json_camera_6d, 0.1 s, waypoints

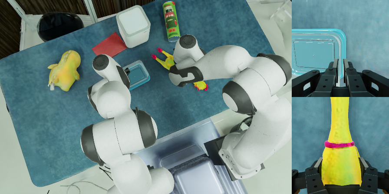R 170 -153 1490, 0 23 97, -64 75 -17, 50. L -123 -90 1442, 17 14 98, -87 49 8, 8. Camera 1449, 0 -23 -97
{"right": {"position": [0.170, -0.153, 1.490], "rotation": [0.771, 0.621, -0.143, -0.637, 0.751, -0.175], "gripper": 0.050}, "left": {"position": [-0.123, -0.090, 1.442], "rotation": [0.467, 0.861, -0.204, -0.869, 0.489, 0.076], "gripper": 0.008}}

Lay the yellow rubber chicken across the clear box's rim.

{"right": {"position": [0.170, -0.156, 1.480], "rotation": [0.771, 0.621, -0.141, -0.637, 0.751, -0.173], "gripper": 0.025}, "left": {"position": [-0.123, -0.092, 1.441], "rotation": [0.468, 0.860, -0.202, -0.868, 0.490, 0.075], "gripper": 0.030}}
